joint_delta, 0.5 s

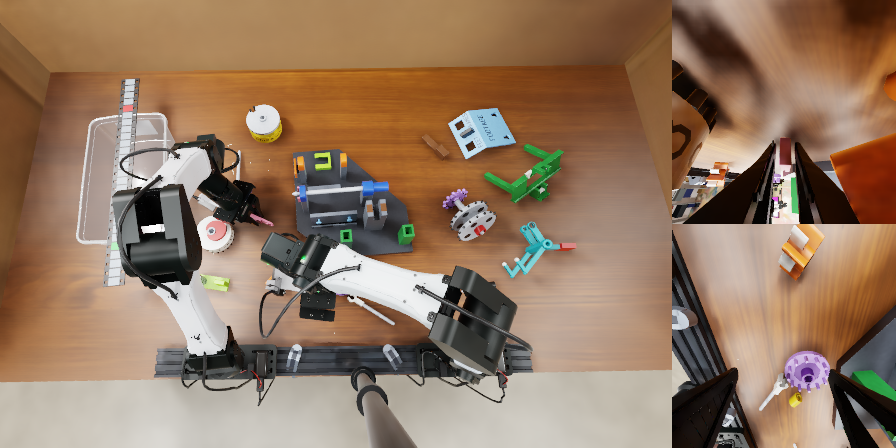R joints 62 107 77 -61 -2 -21, 144 52 74, -5 1 -100, 99 -10 -5, 93. L joints 7 122 79 -62 23 -55, 327 214 15, -20 -42 -89, 90 -44 0, 22. Camera 29 18 894, 30 0 -95, -1 -100 -1

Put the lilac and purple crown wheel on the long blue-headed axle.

R463476466516506690501 L519489564423495521501
